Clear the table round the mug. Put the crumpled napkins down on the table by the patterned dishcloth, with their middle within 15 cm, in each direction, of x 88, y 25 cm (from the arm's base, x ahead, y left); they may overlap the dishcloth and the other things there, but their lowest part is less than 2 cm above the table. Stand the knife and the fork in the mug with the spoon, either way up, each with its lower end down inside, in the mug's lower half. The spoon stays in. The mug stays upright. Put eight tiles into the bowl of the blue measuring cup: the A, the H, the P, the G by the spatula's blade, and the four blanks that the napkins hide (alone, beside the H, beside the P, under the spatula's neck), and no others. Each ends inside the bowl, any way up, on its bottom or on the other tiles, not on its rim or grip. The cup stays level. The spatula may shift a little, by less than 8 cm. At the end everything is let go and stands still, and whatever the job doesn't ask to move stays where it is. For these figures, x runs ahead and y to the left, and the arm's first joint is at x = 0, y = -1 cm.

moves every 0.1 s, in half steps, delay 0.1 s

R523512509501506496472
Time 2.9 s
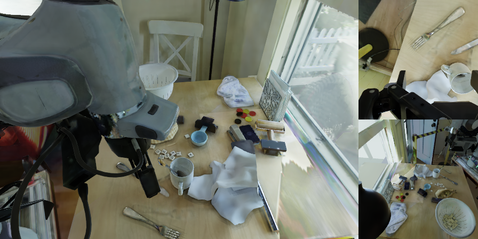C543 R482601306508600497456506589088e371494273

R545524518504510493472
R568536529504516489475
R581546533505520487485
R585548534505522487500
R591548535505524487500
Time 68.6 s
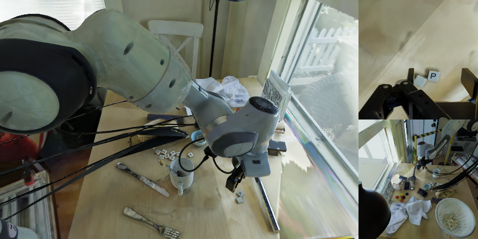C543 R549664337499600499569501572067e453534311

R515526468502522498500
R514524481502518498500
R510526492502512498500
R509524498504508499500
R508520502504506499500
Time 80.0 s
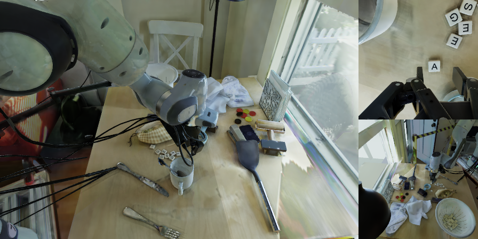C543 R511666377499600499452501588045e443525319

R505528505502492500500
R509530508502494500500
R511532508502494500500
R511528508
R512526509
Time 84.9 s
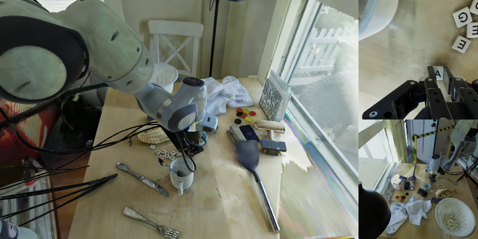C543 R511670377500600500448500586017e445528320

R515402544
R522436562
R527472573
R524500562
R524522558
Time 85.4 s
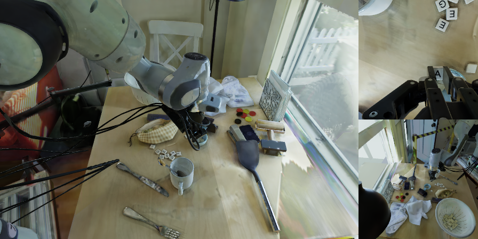C543 R514655383501600500448501585017e440522318

R524534552
R524538550
R523534544
R521532537
R516530530
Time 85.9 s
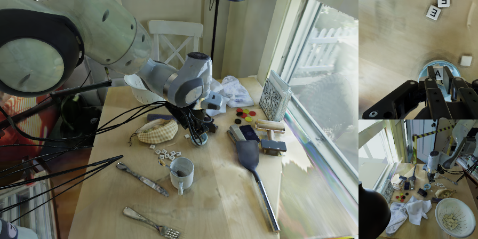C543 R516658389500600500448500586017e443527322

R515528526
R513528523
R512528523
R512528523
R512522521
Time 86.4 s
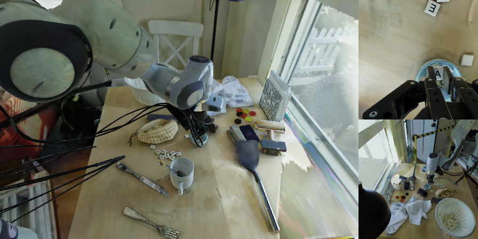C543 R517661391500600500448500586017e444530323

R512518521
R512514519
R512510519
R511510517
R511510517
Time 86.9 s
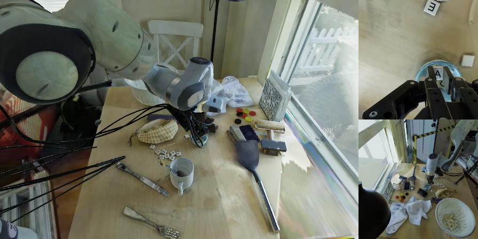C543 R517662391499600500448500586017e445532324

R509510514
R506508509
R505506505
hold
hold
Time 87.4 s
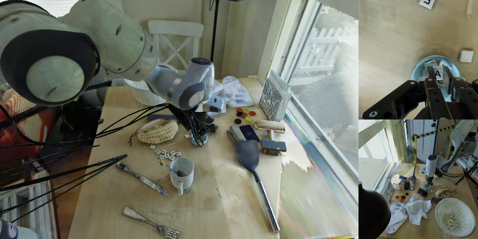C543 R518664394499600500449500586017e445534326

R498496498
R496496497
R496496497
R496496497
R496496497
R496496497
R496496497
R496496497
R496498497
R496498497
R496498497
R496498497
R496498497
R496498497
R496498497
hold
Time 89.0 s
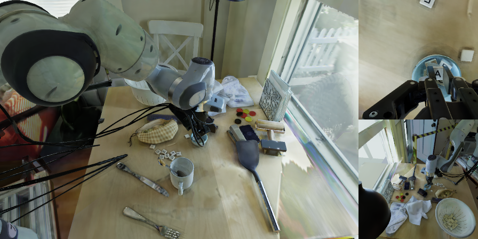C543 R518664394499600500449500586017e445534326

hold
hold
hold
hold
R502502500500498500514
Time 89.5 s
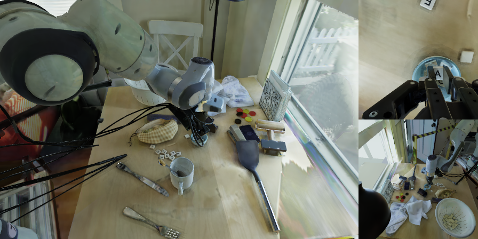C543 R518664393499600499449500586017e445534325

R502502500500498500510
R502502500500498500510
hold
hold
hold
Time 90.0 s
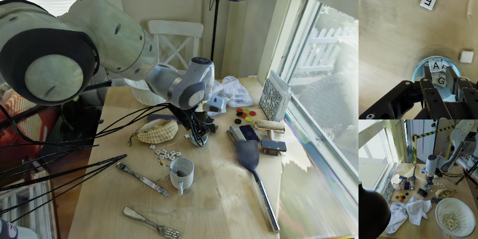C543 R518664393499600499449500586027e445534325

hold
hold
hold
hold
hold
R490478498500514500529
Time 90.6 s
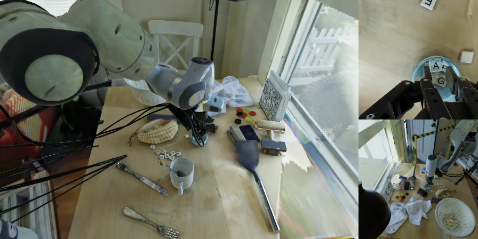C543 R518664393499600499449500586027e445533325

R477454493500528500529
R448452483500538500526
R422456471500542500516
R405466466498540500506
R398476462498542498500
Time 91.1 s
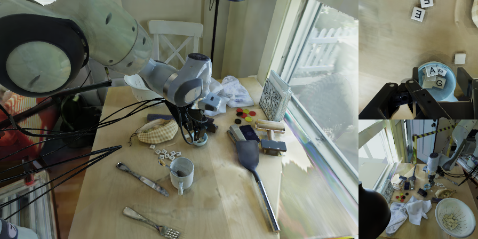C543 R512659392498600500462499592056e442528324

R396482460501542496500
R398484460501542494500
R398484458501542494500
R401482457501542494500
R402480459503542495500
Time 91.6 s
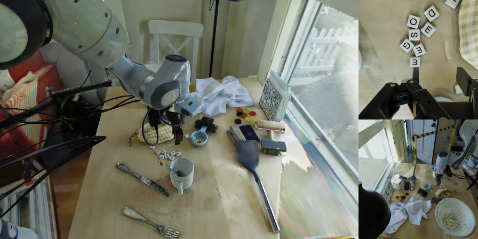C543 R495658386497600498483501599055e433518322

R402480459503542495500
R402478459503542495500
R404478461503542495500
R404476461503542495500
R406476462503542495500
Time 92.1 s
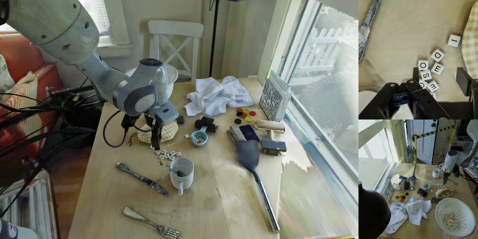C543 R479657379497600498504502600055e425510319

R406476462503542495500
R406476462503542495500
R406474462505542495500
R406474462505540495500
R408478462505540495500
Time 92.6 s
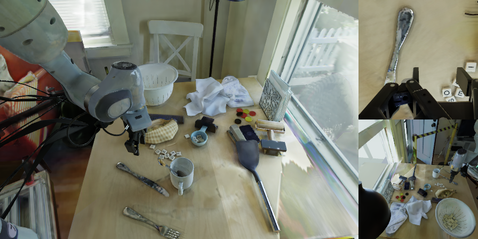C543 R460656372497600497529503596055e414503314

R407480464505540495500
R413484467505540495500
R432506475505534495500
R452526484505530495500
R475538495505520495500
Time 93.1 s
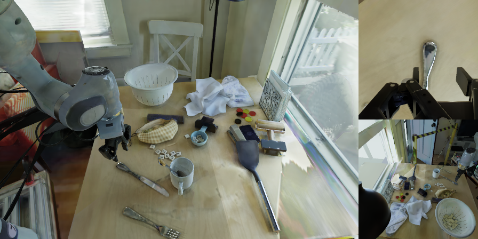C543 R443656365497600498547503588055e408499310

R491546502505514495500
R502552509505510495500
R506554511505508497500
R505542513503506496500
R507538516503506496500
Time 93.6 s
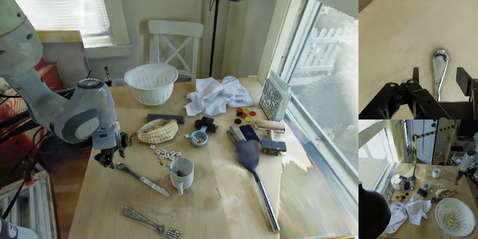C543 R440664362498600499552502586055e410501315

R510532521505506497500
R512530523505506497500
R512526523505506497500
R510522522503506496500
R510520522503506496500
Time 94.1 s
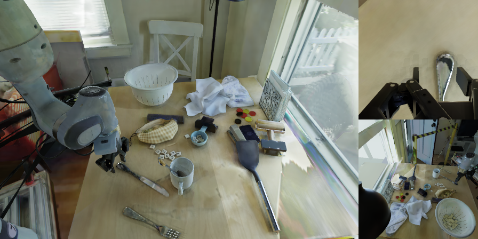C543 R440669362498600498552502585055e413505319

R510518522505506497500
R510516521505506497500
R510514521505506497500
R508512520505504497500
R510510521505504497485
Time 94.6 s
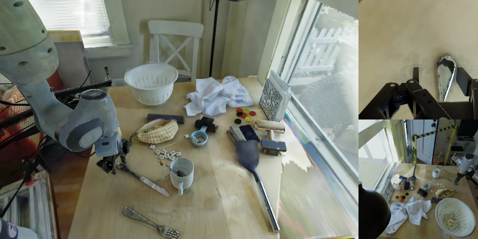C543 R440671362498600498552502585055e414506322

R510510521505504497485
R508510520505504497487
R508510520503504496500
R506510518
R506510518
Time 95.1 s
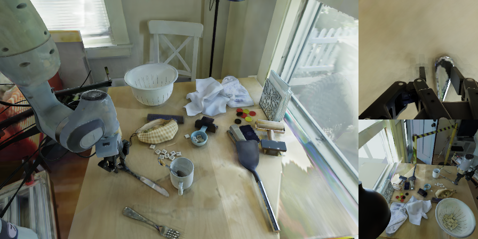C543 R441672362499600499552502585039e415507322

R507510516
R507510516
R505510515
R504508511
R503504507
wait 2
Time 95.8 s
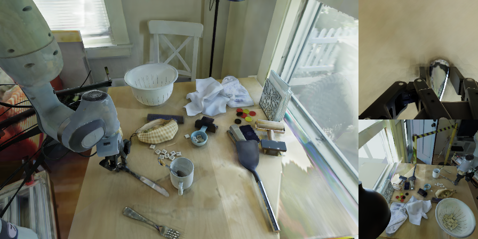C543 R441673364500600500554500584039e415508325

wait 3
R502502500
R502502500500500500460
R502502500500500500460
R500498498500500500463
R498498498500500502473
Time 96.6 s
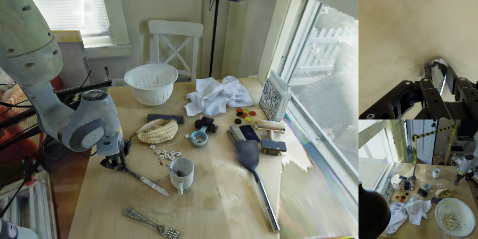C543 R442673365500600500554500584026e415508324

R498498498500500502474
R498498498500500502474
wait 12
R498496498
R498492498
R498492498
R498492498
R489466485
R481438472
R472396457
R465360444
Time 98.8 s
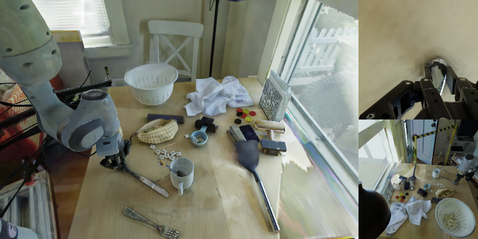C543 R441672364500600500555500584026e413507322

R466330440503498505490
R472360449
R471356451507496506490
R476354450507496508490
R478342450506496509490
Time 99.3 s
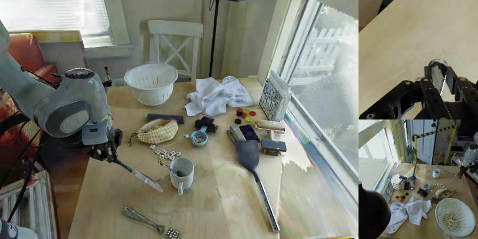C543 R439652359498600501555500583026e402495302

R491330453508494512490
R501326457510494510490
R514340464516494520490
R526356475519494526490
R538378484523492536490
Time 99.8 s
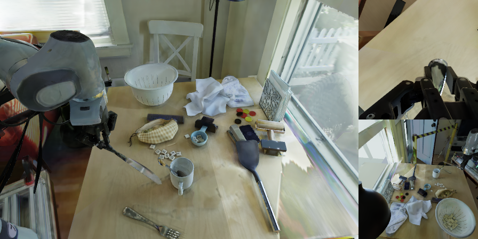C543 R440624353489599505554502584026e385492274

R549394492526492542490
R562406499525490544490
R571414505525490546490
R580420511525490546490
R587426514523488548490
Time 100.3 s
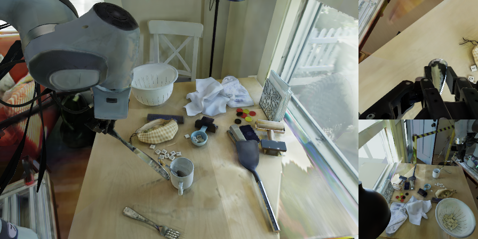C543 R449604352464591522552500585026e388493270

R590428517523488548490
R594430518521488547490
R596430518521488547490
R599432517521488545490
R589452515520488543490
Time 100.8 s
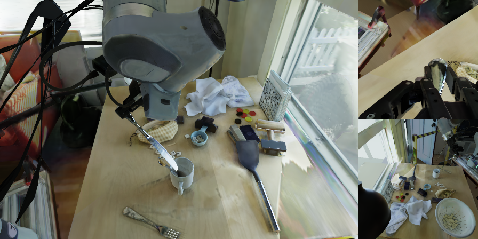C543 R462592354441573534550500587026e403493285

R578472510518488539490
R562488507515488534490
R542502505511490527490
R528506502508492522490
R518506502506492518490
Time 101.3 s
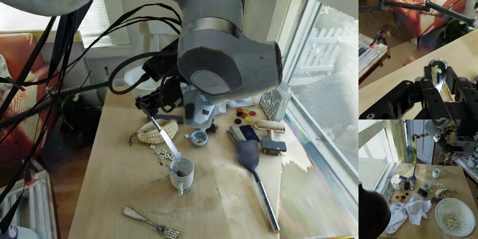C543 R475587357424552539546500589026e423503304

R512502501507494516490
R509500498507494516490
R509500498507494516490
R507496495507496514490
R505492495504496509490
